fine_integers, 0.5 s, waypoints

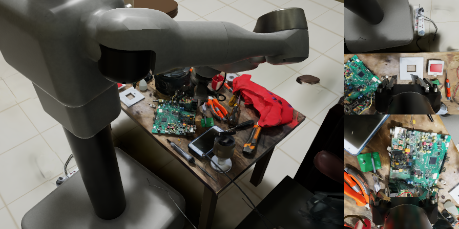R 415 -57 31, 12 32 -94, -61 77 18, 85. L 303 143 100, 7 -3 -100, 16 99 -2, 37. Camera -325 -591 947, 52 44 -73, 64 -77 0
41497,-5711,3054,-9156,27453,3938,8456,30327,14258,10009,2456,30633,-426,3703

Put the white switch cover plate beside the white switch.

40990,-7004,6630,-9058,27459,3946,8495,30327,14258,10009,2400,30699,-490,3768
